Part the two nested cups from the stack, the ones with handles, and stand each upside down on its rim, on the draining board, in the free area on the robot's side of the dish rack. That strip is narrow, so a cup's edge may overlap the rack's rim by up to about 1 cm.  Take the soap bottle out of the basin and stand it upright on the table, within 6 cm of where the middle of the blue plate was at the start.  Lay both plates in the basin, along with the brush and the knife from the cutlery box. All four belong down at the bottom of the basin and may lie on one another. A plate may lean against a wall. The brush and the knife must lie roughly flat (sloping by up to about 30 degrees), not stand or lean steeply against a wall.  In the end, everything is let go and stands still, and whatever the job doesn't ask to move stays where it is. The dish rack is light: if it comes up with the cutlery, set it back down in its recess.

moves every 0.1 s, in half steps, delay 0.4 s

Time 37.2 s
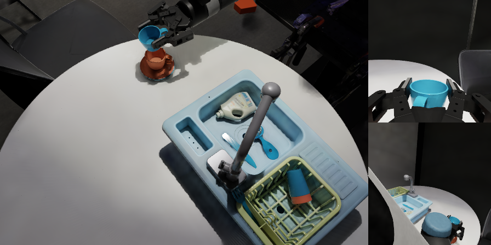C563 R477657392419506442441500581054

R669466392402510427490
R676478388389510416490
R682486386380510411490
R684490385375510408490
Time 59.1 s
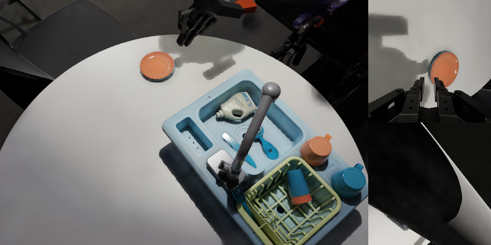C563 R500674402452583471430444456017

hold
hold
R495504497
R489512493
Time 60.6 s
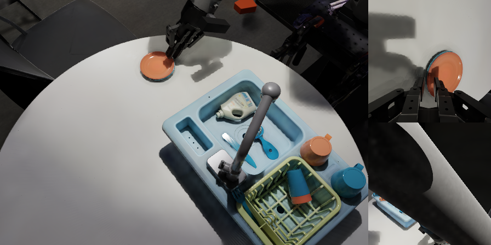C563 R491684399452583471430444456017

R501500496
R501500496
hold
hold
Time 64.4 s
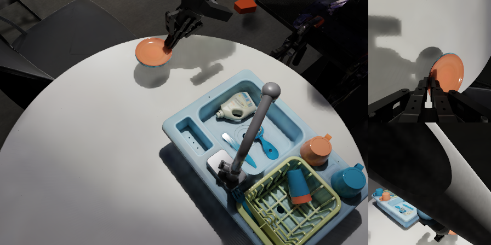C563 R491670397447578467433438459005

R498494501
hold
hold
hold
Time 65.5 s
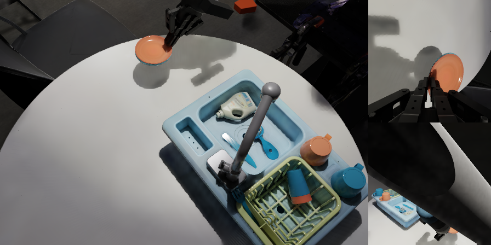C563 R491668397447578467434437459005

R590424403495496510495
R613446383497494505495
R627466372499494503495
R633482366500494500495
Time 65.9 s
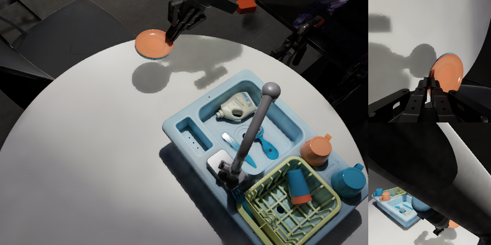C563 R493660395443574465437433461005

R640490362501494497495
R643494359501494497495
R647496357503494495496
R648496355503494495496
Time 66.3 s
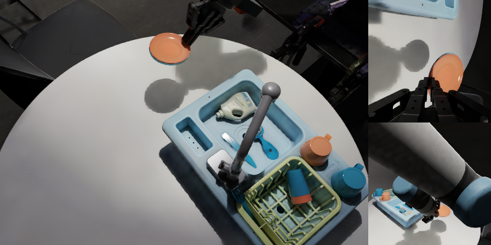C563 R504652382441572463439430461005

R645502352507494489496
R640506349510494486496
R624518350518494477496
R610528353522494470496
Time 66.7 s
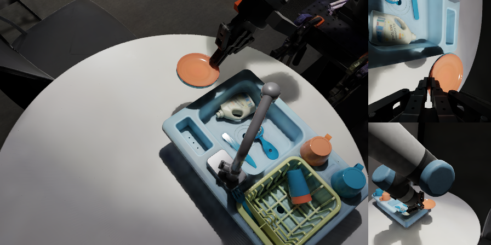C563 R521651366443573462439431460005

R587548366526494464496
R570566380529494461496
R549582411528496464496
R531592435526496469496
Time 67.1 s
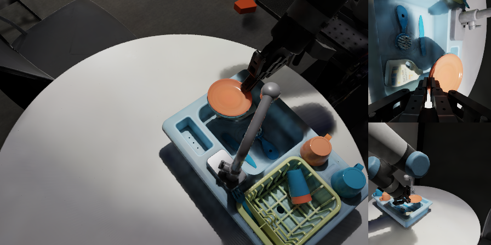C563 R537651348448577463437436456005

R518586458520498477496
R509578476513498483496
R504562486509498489496
R502546493504498494496
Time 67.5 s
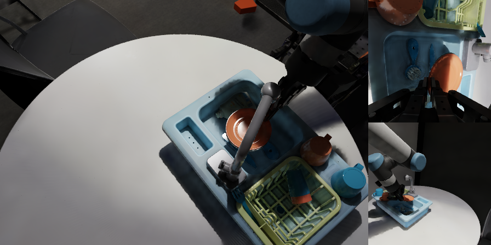C563 R546657334461588471429452449005

R503532495
R503522497
R503514497501500497518
R503512497501500497518
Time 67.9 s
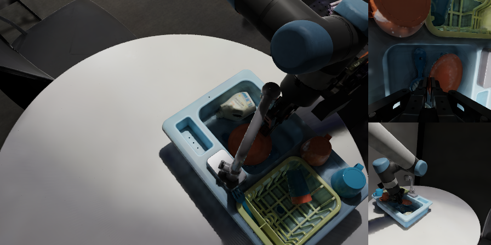C563 R547666330469592476426461445005

R504510499501500497518
R503510497502500499518
R503508497502498499516
R503506497
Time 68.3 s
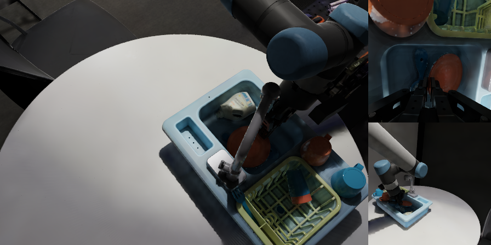C563 R547668330469592477426462445005

hold
hold
hold
hold
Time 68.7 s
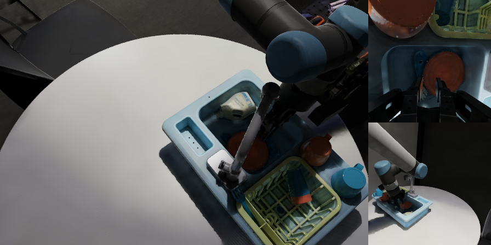C563 R547669330470593477425462445022

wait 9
R499492504
R500486506498502501500
R490474526494508500478
R479466547492514501478
R460466576485530499478
R441468601478546497490
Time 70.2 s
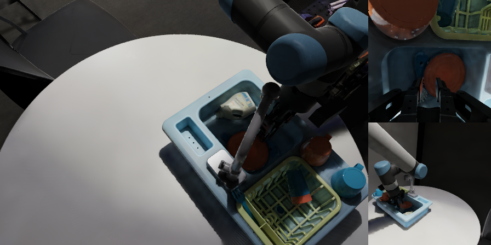C563 R547669329470593478426463444022

R438478600472568490484
R439488591468586485500
R451496569463604478500
R460502551462616473500
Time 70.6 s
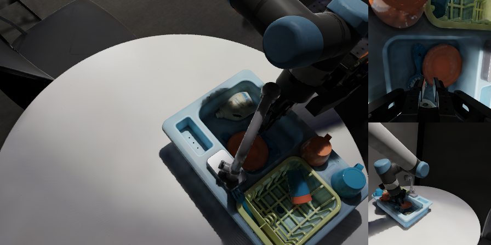C563 R544665336468592476422460452002

R468506538460620469500
R472506530462622466499
R474510523465622463499
R473512521468624460499
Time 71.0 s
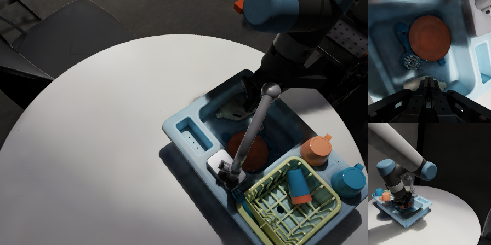C563 R537663345466591476410461483001

R473518515479620454499
R474522511489614447499
R478528505498594450499
R482532502505574452499
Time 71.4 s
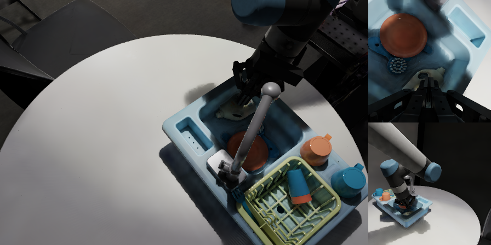C563 R534663349466592478410475535001

R488530502508550466499
R494526500505530477499
R497520499504516486499
R499514498502508493499
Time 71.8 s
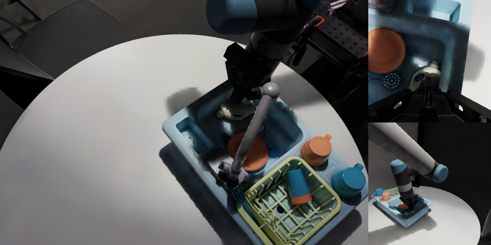C563 R531665350477596485432495573001

R501512497
R501510497
R502508499
R502506499
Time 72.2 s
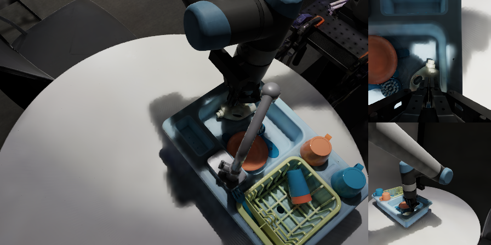C563 R529668351486599491445500584001

R502504499
hold
hold
hold
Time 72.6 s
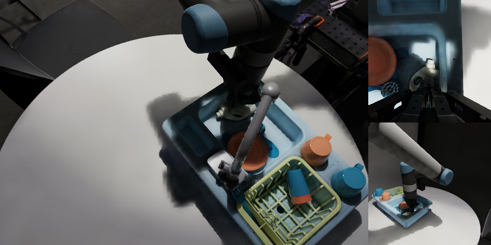C563 R529668350487599491446500584001

hold
hold
hold
R500500500
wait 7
R497512499
R497514499
R503514495
R506514492
R508512491
R509512489
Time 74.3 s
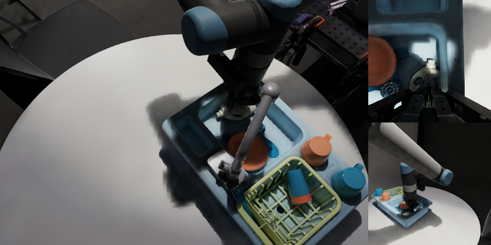C563 R529669350487599491446500584001

R509510489
R511510488
R511508488
R511508488
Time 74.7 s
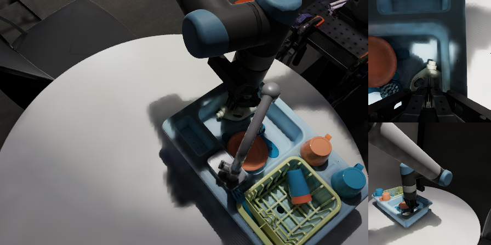C563 R530670349486599491446500584001

R511506488
R511506488
R511506488
R509504489
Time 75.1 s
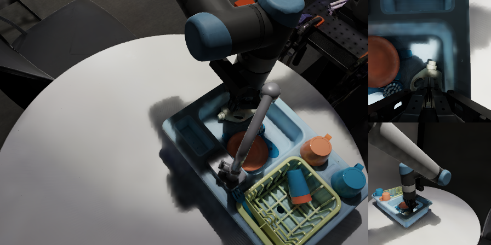C563 R530670348486599491446500584001

R509504489
R508504491
R508504491
R506504492
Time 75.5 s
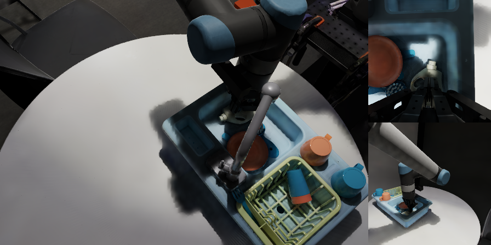C563 R531670347486599491446500584001

R506504492
R506504492
R506504492
R506504492
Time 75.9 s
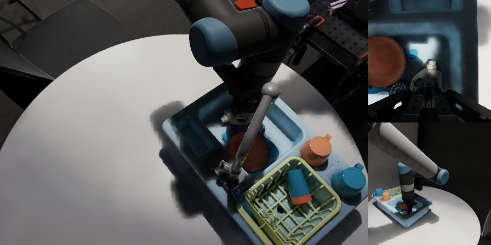C563 R532670346486599491446500584001

R506504492
R504504494
R503504495
R501504497
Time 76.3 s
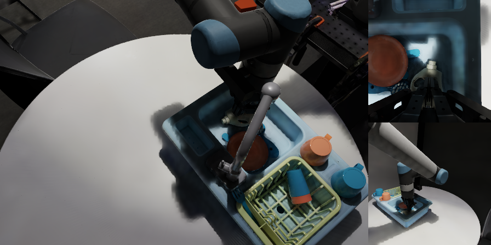C563 R533670345486599491446500584001

R501504497
R501504497
R500500500
hold
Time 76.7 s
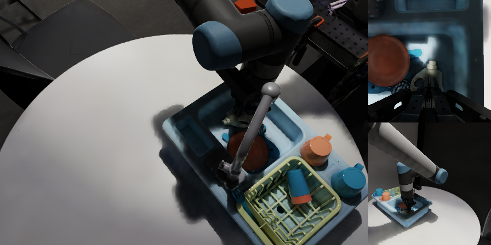C563 R533670345487599491446500584001

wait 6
R498498501
R497494499
R488486495503506497524
R480480492504510492524
R463484485508518487524
R451492478513524481524
R453510478511522482519
R460528479510518484500
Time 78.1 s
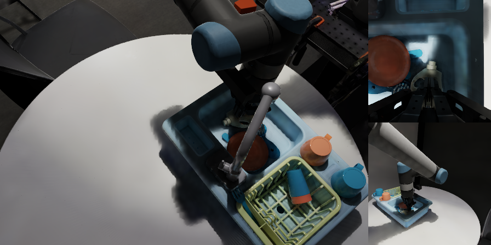C563 R533669344487599491446500584001

R472538484505512490500
R482542489504506494500
R491536492
R496528495
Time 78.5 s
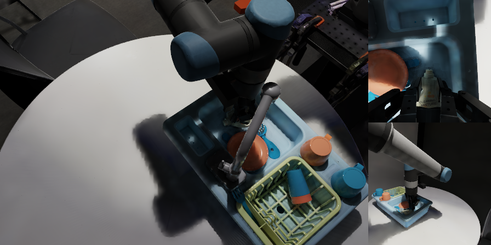C563 R528669342493600496454500589025

R499518498
R499510498
R499506498500500500475
R499502498500500500475
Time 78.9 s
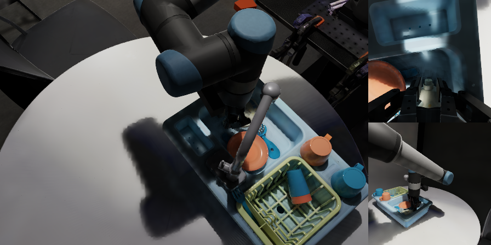C563 R525673341497600498457500590025

R499502498500500500475
hold
R500500500500500500481
R502500499500500500483
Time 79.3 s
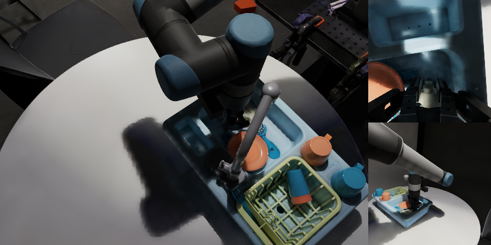C563 R525675341497600499457500590025

R502500499500500500483
R502500499500500500483
hold
hold
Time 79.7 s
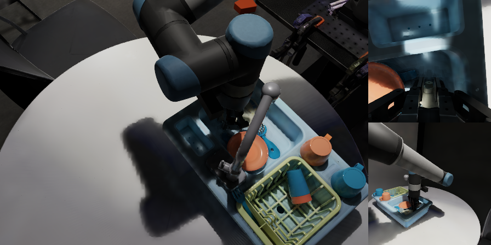C563 R525675341497600499457500590017

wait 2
R501494502
R501488502
R501468502
R499450503
R496422506
R492402507
R487388513
R483382518
R482398521
R483416520
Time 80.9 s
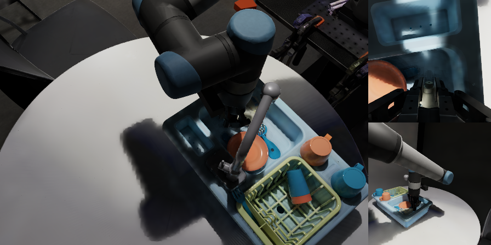C563 R525671341497600499457500590017

R486440515
R489460510
R492472507
R493480504
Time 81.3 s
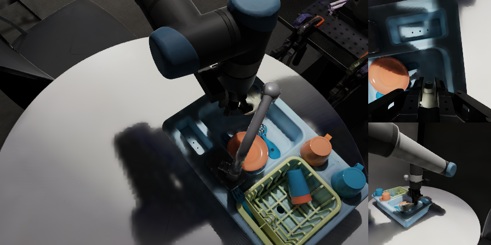C563 R524659342498600499457500590017

R495484504
R495486504
R495488504
R496492501
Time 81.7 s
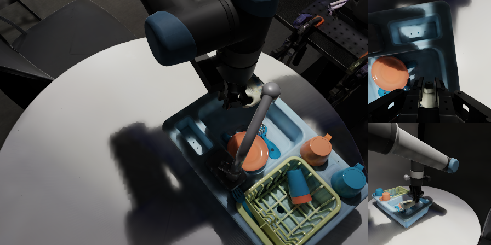C563 R523655343498600499457500590017

R498496501
hold
hold
hold
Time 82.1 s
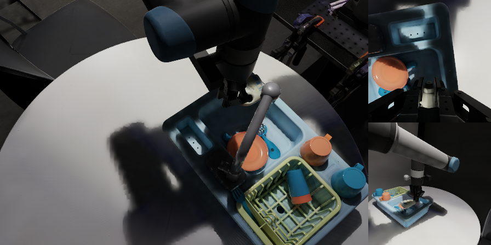C563 R523653344497600499457500590017

hold
R495498510497500503490
R488494523496500508490
R462478563490500520490
R440466600483500533490
R409462627475500552490
R385464645469498565490
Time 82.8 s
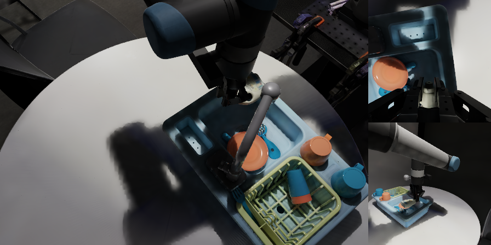C563 R522652344496600498457500590017

R364470652463498579490
R350476654458498590490
R349482650456500596490
R350486646454500599490
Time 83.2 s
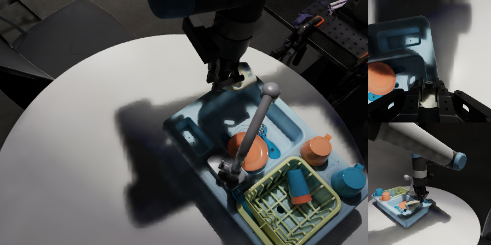C563 R515649354484598492457501590017

R375500631452500604490
R401512616449498609490
R437526596448498612490
R467536578447498614490
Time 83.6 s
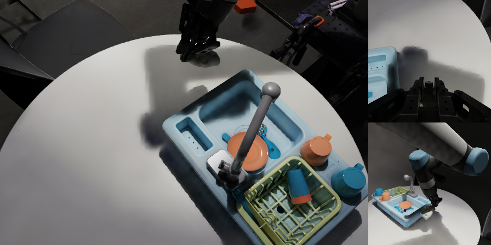C563 R498646371452584475456502590017

R487550563449498609490
R501560554450498605490
R509576541458498590490
R517590532463498575490
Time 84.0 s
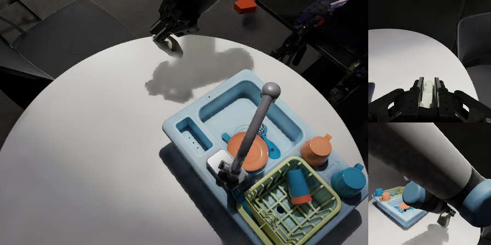C563 R483647385423550462456501590017

R520590523472498557490
R522588516480498542490
R520572508488498527490
R516554505492498513490
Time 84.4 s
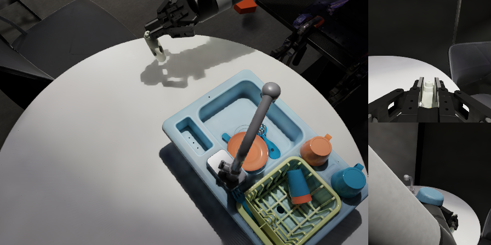C563 R480652391411515457456500590017

R511538503496498506490
R509526501
R506520500
R506516498
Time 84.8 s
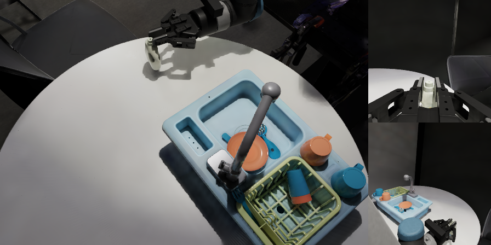C563 R482661393411492455455499589017

R506514498499500498524
R504512499499500498524
R504508499499500498524
R502504499499500498524
